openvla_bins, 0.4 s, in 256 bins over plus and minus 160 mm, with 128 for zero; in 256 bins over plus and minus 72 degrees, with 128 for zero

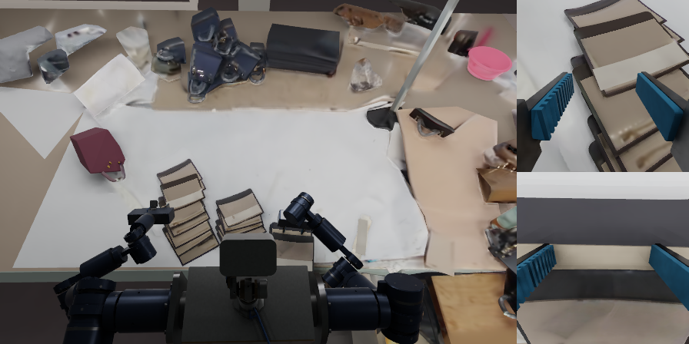R 155 267 1407, -6 54 84, 99 11 1, 76. L -420 149 1353, 1 -21 98, 100 -3 -1, 50. Camera 1350, 2 -55 -84

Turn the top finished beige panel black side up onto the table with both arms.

127 135 123 128 128 128 212 151 145 93 102 136 152 153
